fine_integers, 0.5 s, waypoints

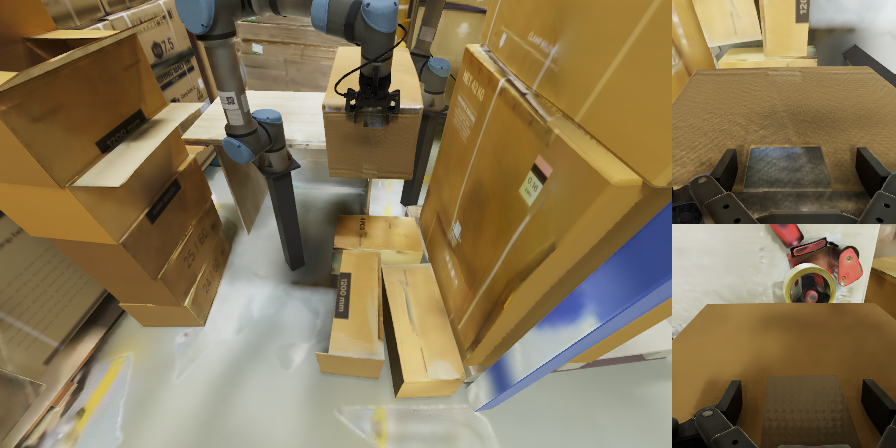R 3 -36 329, -23 19 -95, -64 -77 0, 88. L -431 318 328, 23 -19 -95, 64 77 0, 88. Camera -1054 850 745, 58 -37 -72, -56 -83 -2
284,-3612,32889,-28323,10180,4352,8756,-43090,31771,32786,9647,26812,-1442,8760

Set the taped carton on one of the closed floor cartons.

-1718,-1780,33081,-28282,10110,4448,8757,-44890,33091,32802,9493,26826,-1428,8760
